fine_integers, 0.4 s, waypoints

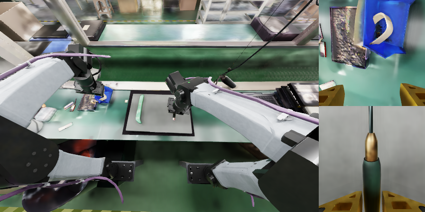R 287 -73 82, 16 8 -98, -12 -99 -10, 13. L 351 350 154, 19 40 -89, 9 -91 -39, 50. Camera 68 -3 561, 45 3 -89, 2 -100 -2
28652,-7261,8193,-30385,1953,-2375,1334,35138,34989,15387,-27123,-676,-2934,4952

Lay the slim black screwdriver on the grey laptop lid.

28589,-4989,4648,-31366,381,-414,0,35137,34988,15393,-27119,-673,-2931,4968
